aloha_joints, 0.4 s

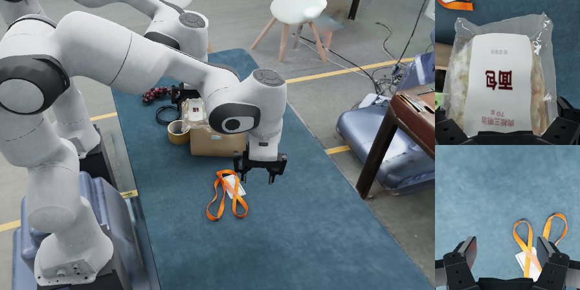R joints -3 -5 -3 -131 -1 126 60, 499 -309 241, 0 0 -100, -93 37 0, 60. L joints -4 -10 -24 -137 1 125 26, 411 44 231, -1 10 -100, -98 17 3, 80. Camera 207 -906 1020, 20 68 -70, 96 -29 0
[-0.073, -0.166, -0.414, -2.391, 0.021, 2.182, 0.459, 0.94, -0.051, -0.079, -0.060, -2.288, -0.010, 2.205, 1.053, 0.70]

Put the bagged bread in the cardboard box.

[-0.036, -0.063, -0.402, -2.282, 0.158, 2.128, 0.483, 0.94, -0.051, -0.079, -0.060, -2.288, -0.010, 2.205, 1.053, 0.71]
